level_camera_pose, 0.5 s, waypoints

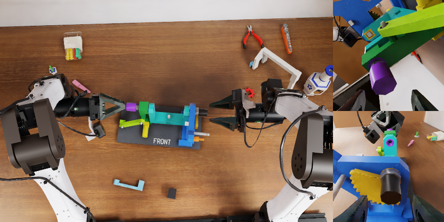R 146 772 296, -98 17 6, 7 4 100, 45. L -133 780 323, 98 16 12, -20 82 54, 46. Camera 906, 1 93 36, 100 -1 0
R537693324402517506507504600045 L467695331598516512480582554046

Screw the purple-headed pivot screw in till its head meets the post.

R537693324402517506507504600046 L472695330599516506484581556047
